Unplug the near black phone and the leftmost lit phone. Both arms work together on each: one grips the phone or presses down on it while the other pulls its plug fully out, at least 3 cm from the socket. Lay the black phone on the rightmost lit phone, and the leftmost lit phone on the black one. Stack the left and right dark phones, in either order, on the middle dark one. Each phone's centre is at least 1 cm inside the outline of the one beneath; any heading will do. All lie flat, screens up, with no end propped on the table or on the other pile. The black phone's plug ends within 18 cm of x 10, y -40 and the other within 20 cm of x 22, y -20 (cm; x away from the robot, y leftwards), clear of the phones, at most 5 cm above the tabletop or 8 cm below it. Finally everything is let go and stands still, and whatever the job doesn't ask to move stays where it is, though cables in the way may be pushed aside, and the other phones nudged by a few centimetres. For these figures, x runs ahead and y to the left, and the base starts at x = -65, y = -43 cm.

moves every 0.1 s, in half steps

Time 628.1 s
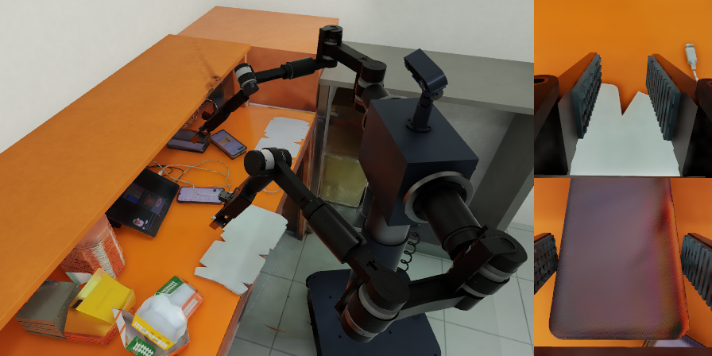C541 R425725574432571517525502597078 L461712444446582519533500594032 E500532

R494534471
R500528500
R500514500
R498504500
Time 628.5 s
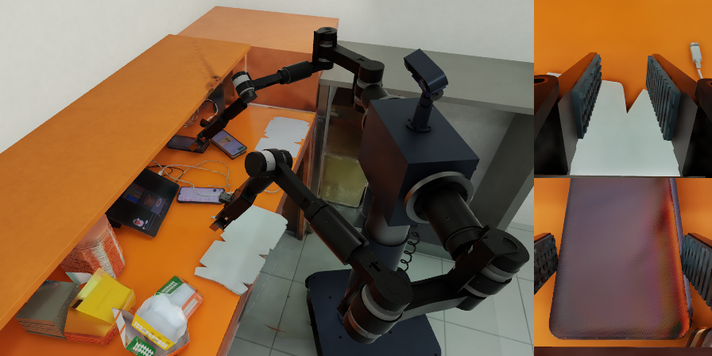C541 R424729571432571517524501597078 L461712442446582518532500595032 E500532

hold
hold
hold
hold
R500500498500500500514
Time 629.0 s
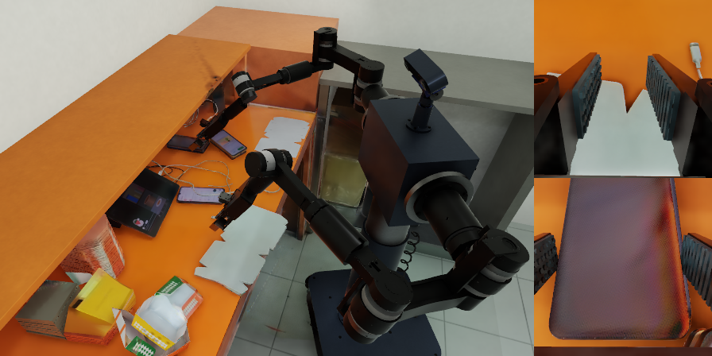C541 R424729571432571517525501597078 L461712443446582518532500595032 E500532

R500500500500500500508
R500500500500500500507
hold
R500488500
